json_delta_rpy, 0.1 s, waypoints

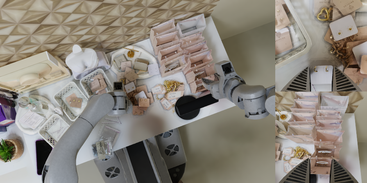R 466 -377 257, 37 0 -93, 0 -100 0, 44. L 497 -6 36, 2 0 -100, -29 -96 0, 47. Camera 388 -42 1386, 11 -4 -99, -35 -94 0

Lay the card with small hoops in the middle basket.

{"right": {"position": {"x": 0.5, "y": 0.1, "z": -0.2}, "rotation": {"roll": 0.1, "pitch": -0.5, "yaw": 0.4}}, "left": {"position": {"x": 10.5, "y": 13.8, "z": 62.0}, "rotation": {"roll": -1.6, "pitch": -5.0, "yaw": -1.8}, "grip": 0.36}}
